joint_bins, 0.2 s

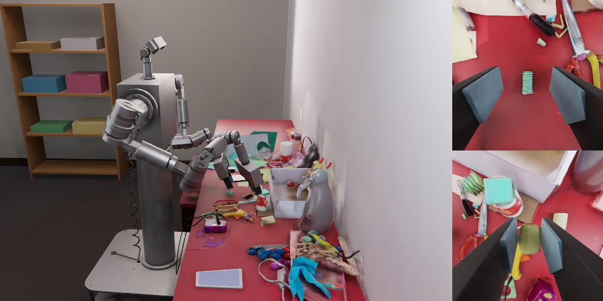R joints 154 -93 13 74 47 -78 -137, 484 -101 133, 32 20 -93, 50 -87 -2, 26. L joints -97 -106 162 -96 21 107 -68, 348 111 62, 38 2 -92, 4 -100 0, 55. Camera 512 -1715 906, -9 93 -34, 100 10 0

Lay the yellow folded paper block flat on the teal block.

132 104 128 106 127 127 130 75 128 128 128 128 128 128 128 167
